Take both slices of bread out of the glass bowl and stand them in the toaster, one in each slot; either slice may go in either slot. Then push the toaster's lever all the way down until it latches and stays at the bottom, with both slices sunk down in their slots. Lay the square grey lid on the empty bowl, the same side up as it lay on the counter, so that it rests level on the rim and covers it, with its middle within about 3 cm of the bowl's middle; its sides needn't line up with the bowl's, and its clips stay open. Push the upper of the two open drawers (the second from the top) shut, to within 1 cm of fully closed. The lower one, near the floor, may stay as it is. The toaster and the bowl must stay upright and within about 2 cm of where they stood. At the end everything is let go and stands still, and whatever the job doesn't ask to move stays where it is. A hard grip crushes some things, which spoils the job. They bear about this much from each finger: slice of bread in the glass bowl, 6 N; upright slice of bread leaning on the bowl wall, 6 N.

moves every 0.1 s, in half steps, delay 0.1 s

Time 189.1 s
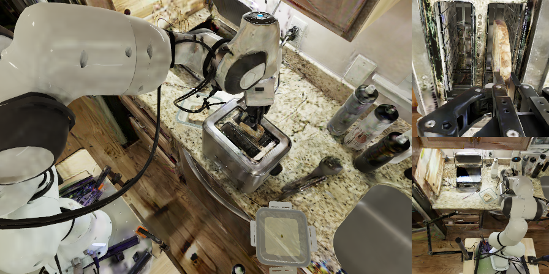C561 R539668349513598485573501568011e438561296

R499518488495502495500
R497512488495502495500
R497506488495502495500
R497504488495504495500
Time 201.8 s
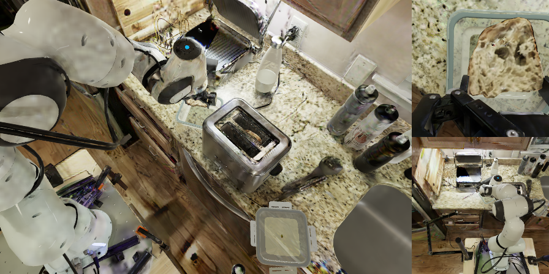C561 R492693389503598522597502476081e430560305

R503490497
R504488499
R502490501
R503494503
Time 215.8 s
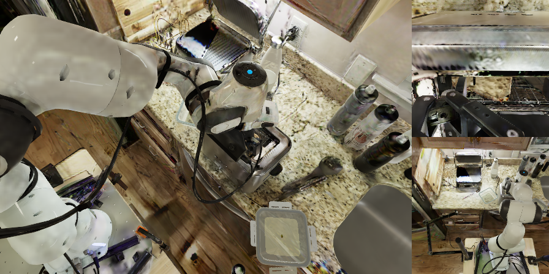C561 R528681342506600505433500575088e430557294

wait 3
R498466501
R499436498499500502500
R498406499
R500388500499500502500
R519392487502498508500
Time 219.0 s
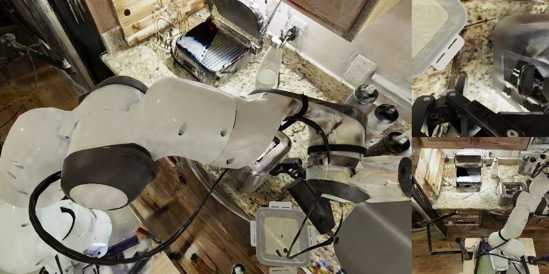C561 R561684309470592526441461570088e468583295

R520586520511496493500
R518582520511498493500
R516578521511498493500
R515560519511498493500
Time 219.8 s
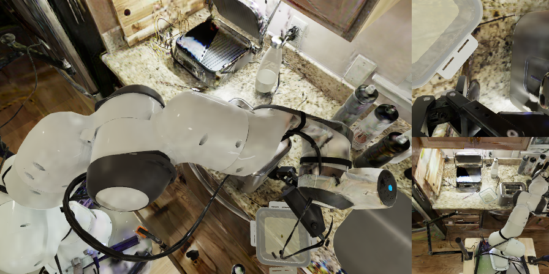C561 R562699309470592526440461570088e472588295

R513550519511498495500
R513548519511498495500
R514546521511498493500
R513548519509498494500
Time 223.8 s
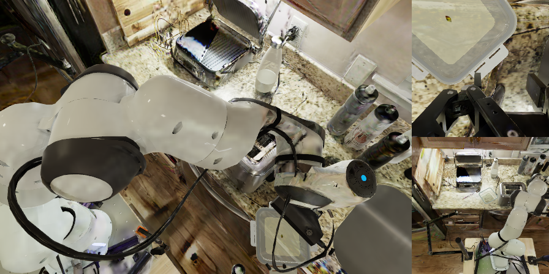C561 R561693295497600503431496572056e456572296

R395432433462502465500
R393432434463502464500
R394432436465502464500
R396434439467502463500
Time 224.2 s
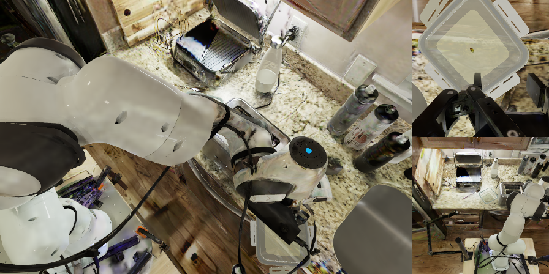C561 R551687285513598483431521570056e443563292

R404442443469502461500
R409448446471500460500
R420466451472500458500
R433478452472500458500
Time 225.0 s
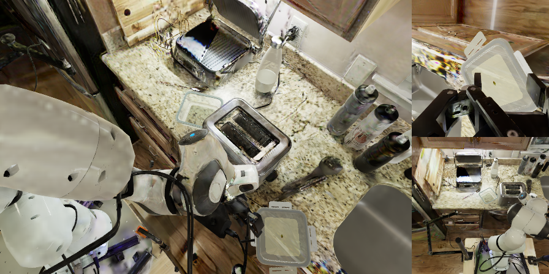C561 R531687275548575455444566550056e426555281

R506544461462500450500
R515548465461500448500
R521548471461496446500
R527548478460494444500
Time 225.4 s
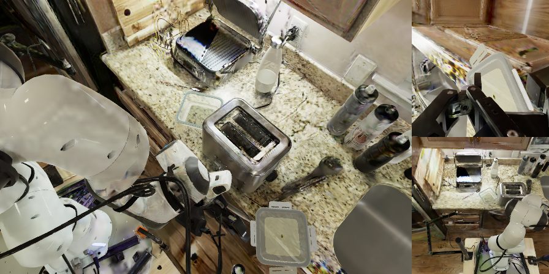C561 R526699271562554443458584535056e437561294

R530548481460492444500
R533550485460488444500
R546550486462484444500
R560552486464480443500
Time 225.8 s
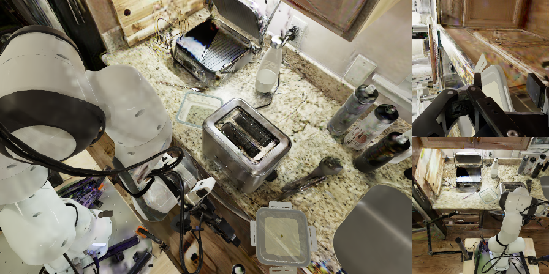C561 R523710267572529437475595516056e450575312

R577544485472478450500e582668627
R587536483478478456500
R593518485484480463500
R596500487490482470500
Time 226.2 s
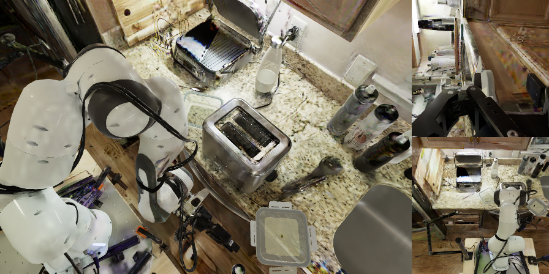C561 R527719263578514439486599505056e459591324

R596482489495484474500
R594470487498488478500
R588462487499490482500
R580462489502490483500
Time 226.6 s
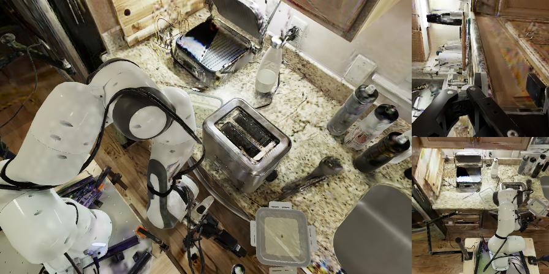C561 R534721260580508441491600501056e463600327

R572464491502490485500
R561466496502492485500
R557468497503492487500
R558468499503492487500
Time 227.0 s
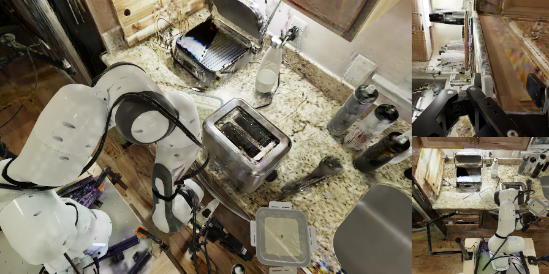C561 R537721258581507441492600501056e465601326

R560468498503492487500
R561470496503492487500
R559470496503492489500
R555472498503492489500
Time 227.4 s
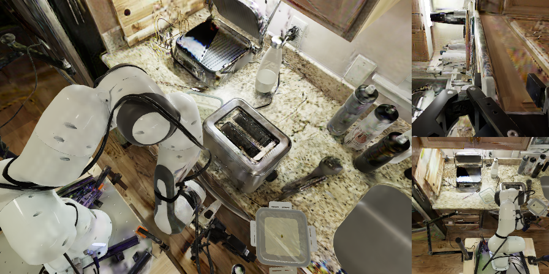C561 R539720257581507441492600501056e466602325

R550470501503492489500
R547470504503492489500
R545470506503492489500
R545470506503492489500
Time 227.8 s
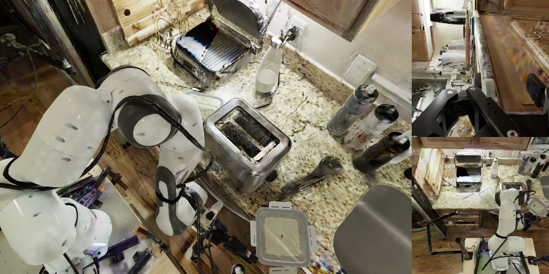C561 R540721256581507441492600501056e466602325

R545470506503492489500
R538472504501494489500
R523478502502496491500
R509486504
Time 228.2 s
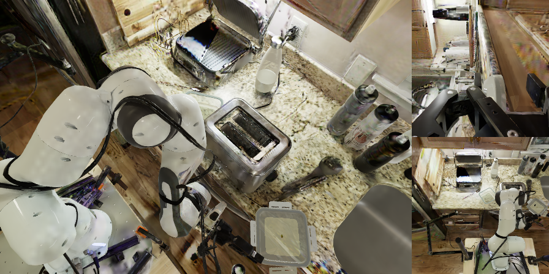C561 R545718257583504444496600502056e466602325

R501492504
R499492502
R497494503
R496496501
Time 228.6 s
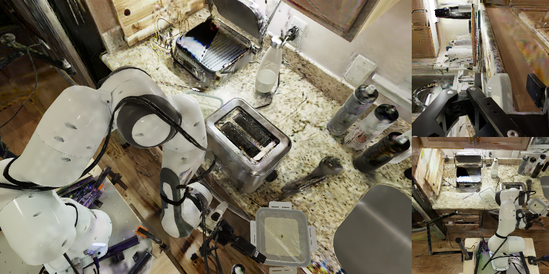C561 R546717257583503444497600502056e466602325

R494498502
R494500502
R494500502
R494500502
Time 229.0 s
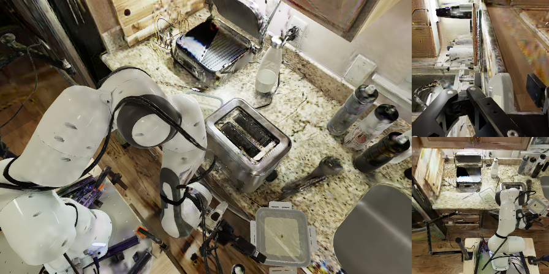C561 R546717257583503444498600502056e466602325

hold
hold
hold
hold
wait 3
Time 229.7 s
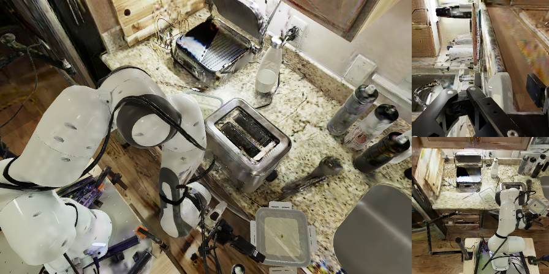C561 R545717257583503444498600502056e466602325

hold
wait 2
R502500499501500502460
R502500499501500502460
R502500499501500502460
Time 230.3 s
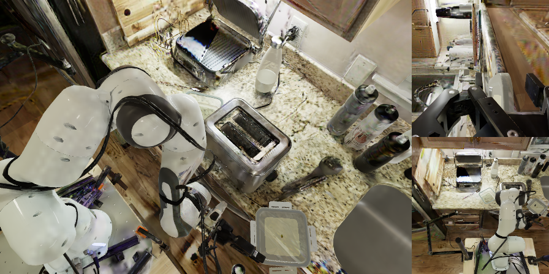C561 R545717257583503444498600502039e466601324

R500502500499500502460
R500502500499500502465
R500502500499500502474
R500502500499500502484
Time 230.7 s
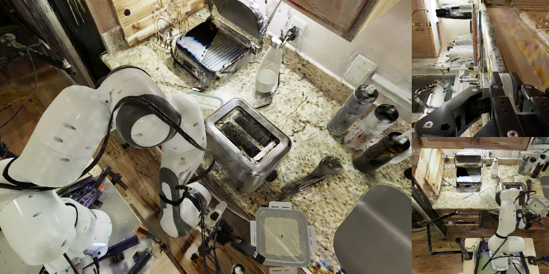C561 R545716257583503444498600502012e466601324

R502502499499500502488
R502502501499500502488
R502502499499500502488
R500502500
hold
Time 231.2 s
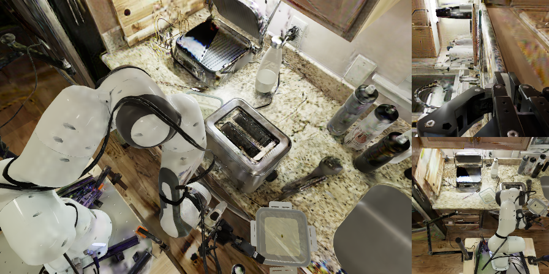C561 R545716257583503444497600502012e466601324

hold
hold
R498480501
R496454499
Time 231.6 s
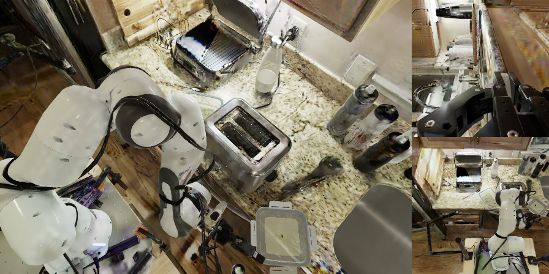C561 R545716257583504444496600501012e465599323

R500420508502498499490
R506390515504496499490
R519362532504492501490
R527346545507490502490
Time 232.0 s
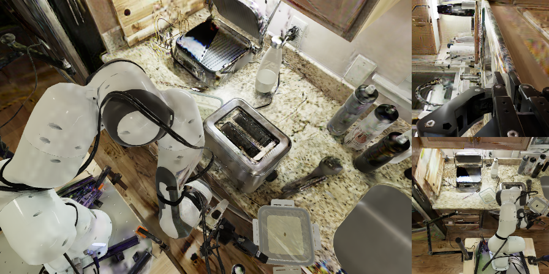C561 R548706258584504447495600500012e461590320

R531338552507490502490
R531336554509490504490
R532336556509488504490
R533338553509488504490
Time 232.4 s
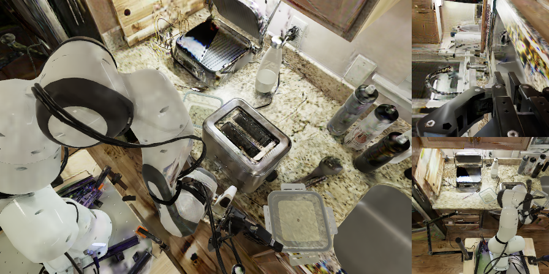C561 R556682267588508453491600501012e447570307

R527340561509486502490
R520344567507484502490
R496374578507484502490
R476402581506484500490
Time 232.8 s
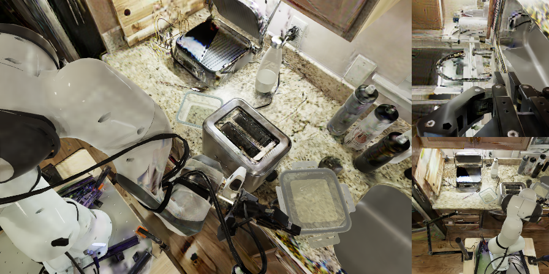C561 R560661276591511461488599502012e434559292

R460428583506484500490
R465454563506488498490
R459470563505490497490
R454480566503490497490
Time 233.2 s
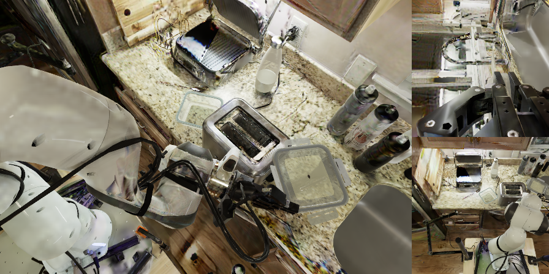C561 R555655287594514468486599503012e424555282

R446484577503488495490
R456484560503492495490
R454482558502492493490
R449482557502494491490
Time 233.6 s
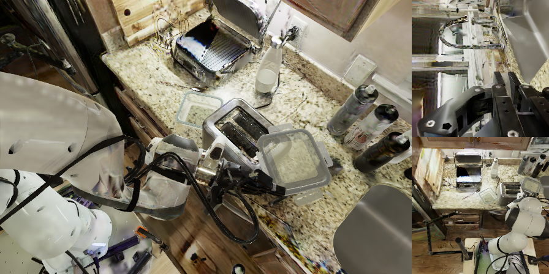C561 R548656297596515476485599502012e420554277

R443482565502492491490
R452482552502496491490
R450484551502496493490
R448484551504498493490
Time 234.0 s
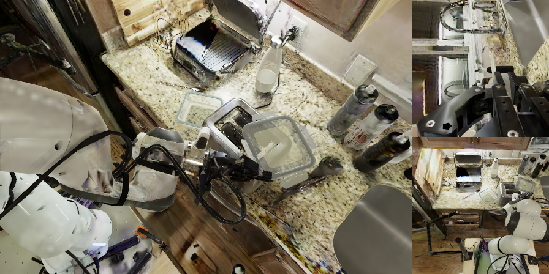C561 R541655306597514483485599500012e417553275

R442486561505496495490
R453486548505500495490
R451486548503500495490
R450486551502498493490
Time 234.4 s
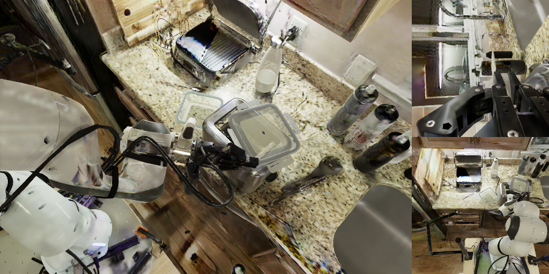C561 R533655317598515490485599500012e414553273

R443488559502496493490
R454488545505498495490
R452490546505500495490
R451488550505498495490e489498507
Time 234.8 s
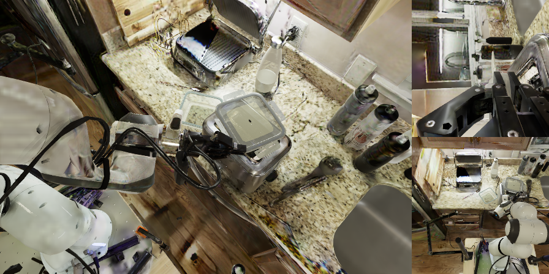C561 R526655326599514495486599499012e413553272

R444488561503496495490
R455490547503500495490
R454490545503500495490
R451492550505498495490
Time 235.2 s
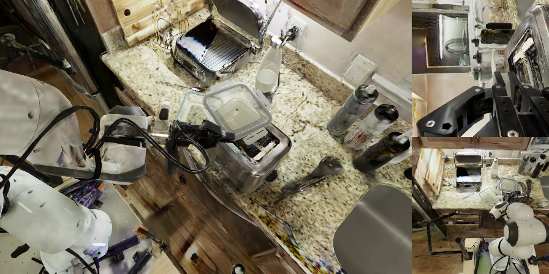C561 R519655335599514501486599498012e411553273

R446492560505496495490
R455492547505498497490
R453492548505498497490
R452492552505498497490
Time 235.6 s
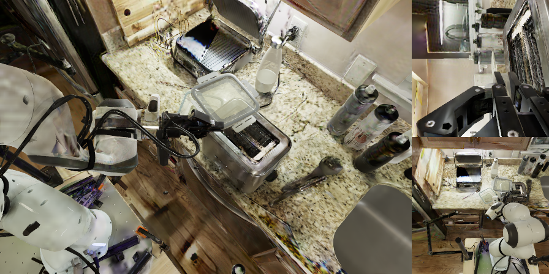C561 R511655345599514507486599497012e410553274

R444492561505496497490
R455492547
R454494552503498497490
R452496554503498497490
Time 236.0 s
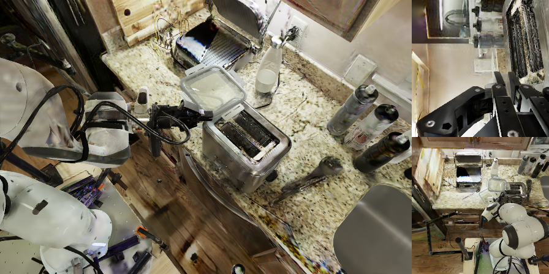C561 R503654354598514514486599496012e410553275

R447496566503496497490
R459496555
R461514556505500495490
R464532557505500495490
